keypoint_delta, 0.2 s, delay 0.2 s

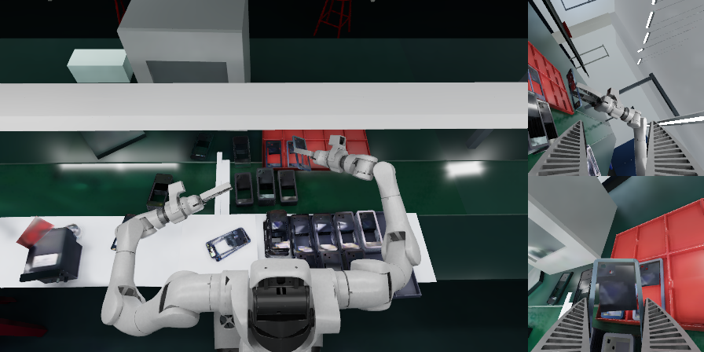R 186 1123 833, -54 58 61, 80 57 18, 75. L -124 1032 604, 90 -16 39, 3 -90 -43, 90. Camera 1279, 1 85 53, 100 -1 0

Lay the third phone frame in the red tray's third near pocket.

R522508535528536507525504496 L500500500500496498500504502
